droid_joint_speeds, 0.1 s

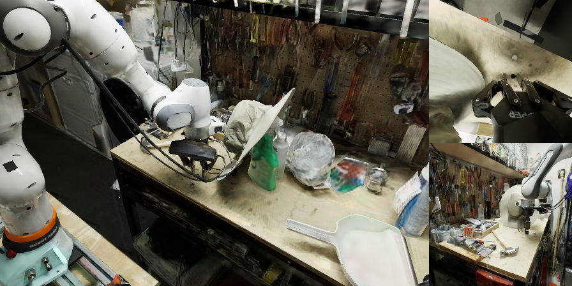R joints -7 9 -13 -138 4 148 -46, 465 -179 12, 0 0 -100, -35 93 0, 35. Camera -127 -695 693, 65 49 -58, 60 -80 0

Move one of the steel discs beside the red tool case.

[0.01, -0.11, -0.02, 0.03, -0.06, -0.14, 0.03, 0.60]
